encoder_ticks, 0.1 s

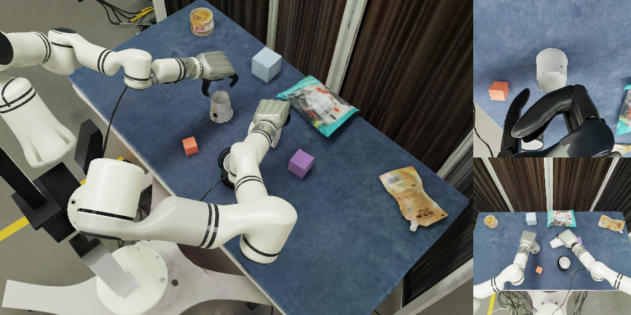R joints 44 -89 40 -91 -17 28 -92, 473 -86 121, -12 30 -95, 75 65 11, 81, tips -33 82 128, -46 150 136, -44 80 83, -55 83 62, -71 78 52. L joints -44 -111 -58 -95 -172 -65 -61, 477 111 115, -6 -26 -96, 97 -25 0, 67, tips 29 84 125, 50 140 139, 49 78 90, 57 81 65, 73 79 54. Camera -39 -554 1080, 35 40 -85, 74 -67 -1
2553,1038,2509,1018,1850,2369,1003,81,-33,82,128,-46,150,136,-44,80,83,-55,83,62,-71,78,52,1552,781,1383,972,89,1313,1359,67,29,84,125,50,140,139,49,78,90,57,81,65,73,79,54

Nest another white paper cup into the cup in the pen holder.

2674,1011,2494,1242,2071,2257,1088,86,-33,83,127,-46,150,136,-44,80,83,-55,83,62,-71,78,52,1554,779,1382,972,91,1313,1362,73,29,85,124,50,140,139,49,78,90,57,81,65,73,79,54
